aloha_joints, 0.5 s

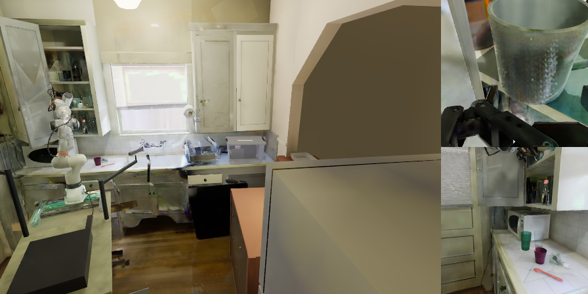R joints 1 14 5 -70 21 147 156, 807 96 685, 87 28 -41, 31 -95 -1, 90. Camera -2258 -447 1061, 88 -37 -31, -39 -92 0
[0.019, 0.245, 0.082, -1.218, 0.364, 2.564, 2.718, 1.00]

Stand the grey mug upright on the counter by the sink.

[0.027, 0.367, 0.090, -1.069, 0.371, 2.539, 2.695, 1.00]
